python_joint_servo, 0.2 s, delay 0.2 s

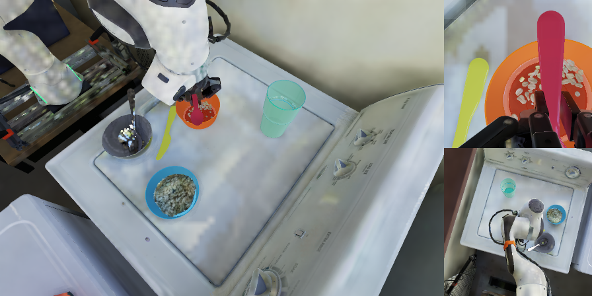R joints 10 17 4 -102 12 110 50, 565 195 76, -21 18 -96, 66 75 0, 17. Camera 868 -42 544, -30 34 -89, 75 66 -1
arm.servo_j([0.175, 0.303, 0.078, -1.772, 0.205, 1.922, 0.871])
arm.gripper.move(0.017)

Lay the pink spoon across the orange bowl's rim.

arm.servo_j([0.176, 0.329, 0.076, -1.734, 0.203, 1.911, 0.874])
arm.gripper.move(0.038)
